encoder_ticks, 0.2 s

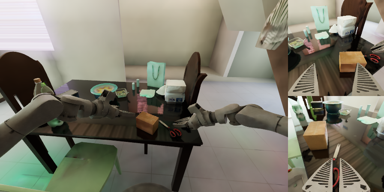R joints -33 -69 -56 -95 53 -20 29, 464 -192 64, 48 59 -64, 77 -63 0, 19. L joints 59 58 11 -126 -68 55 7, 450 136 185, 68 -46 -58, -56 -83 0, 118. Base. Camera -117 24 623, 86 0 -51, 0 -100 0
1674,1259,1405,964,2649,1815,2374,19,2721,2703,2172,611,1271,2669,2124,118,0,0,2048

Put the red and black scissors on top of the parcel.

1630,1263,1446,986,2632,1836,2393,19,2721,2703,2172,611,1271,2669,2124,120,0,0,2048
